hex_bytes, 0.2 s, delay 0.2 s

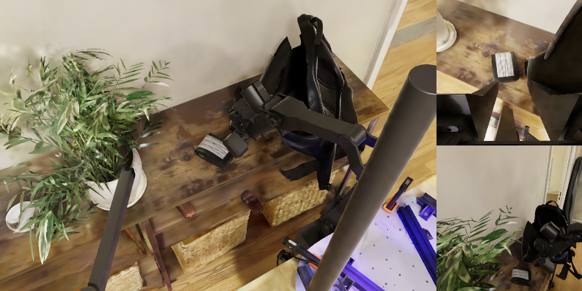R 59 933 710, -41 84 36, 65 -1 76, 50. Camera 1060, 0 81 58, 100 1 0

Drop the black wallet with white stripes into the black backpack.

8357D77628008008005D4
